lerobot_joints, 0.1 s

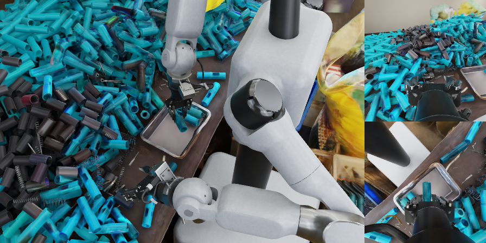R joints -122 -90 67 117 56 -25 -22, 283 -7 79, 1 0 -100, 68 73 0, 29. L joints 120 -71 -69 -137 -27 29 30, 296 316 156, 78 -23 -58, -28 -96 2, 88. Camera -105 830 1217, 26 -57 -78, -91 -41 0
{"right_j1.pos": -122.0, "right_j2.pos": -90.4, "right_j3.pos": 67.0, "right_j4.pos": 117.0, "right_j5.pos": 55.7, "right_j6.pos": -24.6, "right_j7.pos": -21.7, "right_grip.pos": 33, "left_j1.pos": 120.1, "left_j2.pos": -70.7, "left_j3.pos": -68.6, "left_j4.pos": -136.6, "left_j5.pos": -27.0, "left_j6.pos": 29.0, "left_j7.pos": 29.8, "left_grip.pos": 100}

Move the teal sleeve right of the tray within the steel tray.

{"right_j1.pos": -121.3, "right_j2.pos": -90.3, "right_j3.pos": 64.0, "right_j4.pos": 117.5, "right_j5.pos": 37.3, "right_j6.pos": -14.0, "right_j7.pos": -26.0, "right_grip.pos": 22, "left_j1.pos": 120.1, "left_j2.pos": -70.7, "left_j3.pos": -68.6, "left_j4.pos": -136.6, "left_j5.pos": -27.0, "left_j6.pos": 29.0, "left_j7.pos": 29.8, "left_grip.pos": 100}
